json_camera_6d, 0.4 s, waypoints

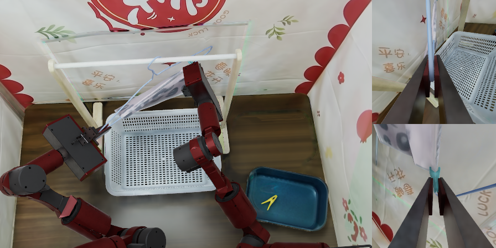R 34 -152 1089, -10 -69 71, -40 -63 -67, 7. L -223 14 1062, 55 -40 73, 64 76 -6, 4. Camera 1251, 0 -36 -93
{"right": {"position": [0.034, -0.152, 1.089], "rotation": [-0.911, 0.353, 0.212, -0.399, -0.628, -0.668], "gripper": 0.007}, "left": {"position": [-0.223, 0.014, 1.062], "rotation": [0.536, -0.501, -0.679, 0.642, 0.765, -0.057], "gripper": 0.004}}

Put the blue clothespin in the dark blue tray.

{"right": {"position": [0.041, -0.145, 1.078], "rotation": [-0.911, 0.353, 0.213, -0.399, -0.627, -0.669], "gripper": 0.000}, "left": {"position": [-0.224, 0.015, 1.062], "rotation": [0.537, -0.500, -0.679, 0.641, 0.765, -0.057], "gripper": 0.000}}
